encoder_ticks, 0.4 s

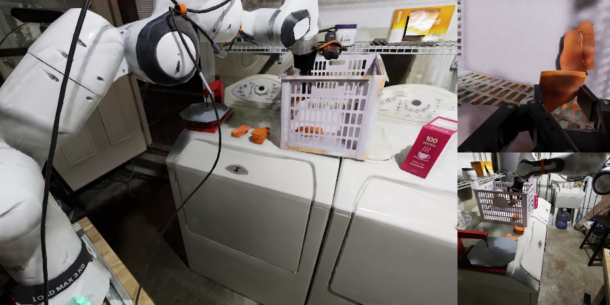R joints -6 48 -3 -51 5 121 -121, 855 -110 191, 36 -1 -93, -86 -40 -32, 44. Camera 44 -455 449, 62 58 -52, 67 -75 -4
1976,2589,2018,1463,2103,3419,667,44

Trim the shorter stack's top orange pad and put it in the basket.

1925,2696,2073,1541,2073,3398,528,5
